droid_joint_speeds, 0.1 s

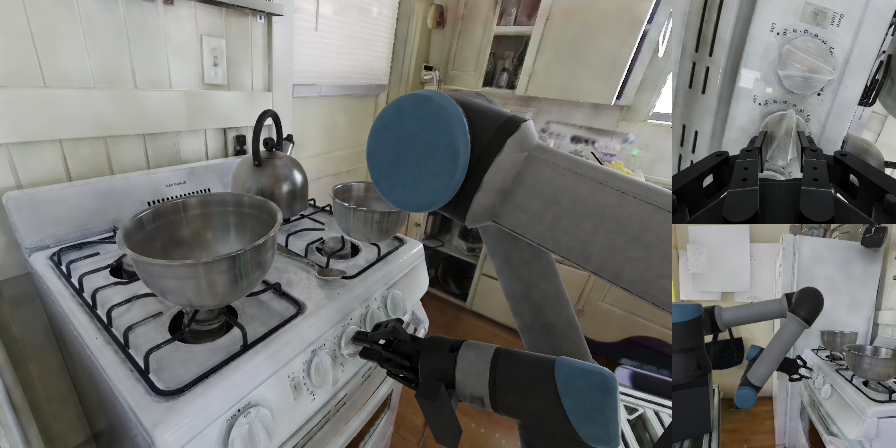R joints -198 -12 136 -283 -89 -107, 483 -14 -50, 89 -28 -36, 42 16 90, 27. Camera 406 381 340, 31 -86 -41, -93 -37 6

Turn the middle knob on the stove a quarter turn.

[0.00, 0.00, 0.00, 0.00, 0.00, 0.00, 0.66]
